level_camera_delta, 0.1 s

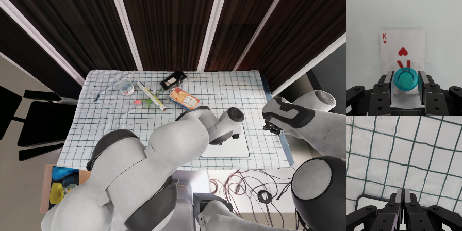R 525 735 245, 0 100 0, 22 0 -97, 1. L 251 818 211, 1 100 -2, 0 -2 -100, 26. Camera 865, 0 92 40, 100 0 0

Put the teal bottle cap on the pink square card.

R500500500500500500499 L511502503502500502474
